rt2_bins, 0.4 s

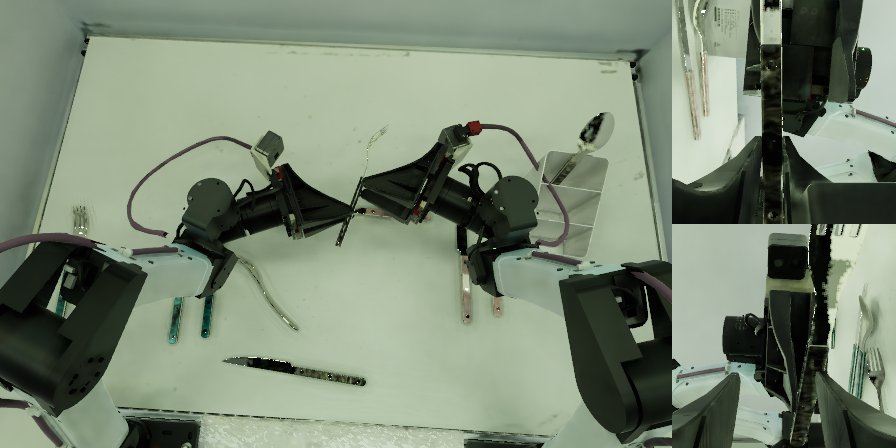R 391 -41 154, 42 91 0, 1 0 -100, 47. L 359 2 134, 38 -92 -4, 7 -2 100, 12. Camera 157 -4 749, 28 2 -96, 6 -100 -1

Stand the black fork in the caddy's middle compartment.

0 128 127 128 128 128 128 122 129 129 128 128 129 128 255
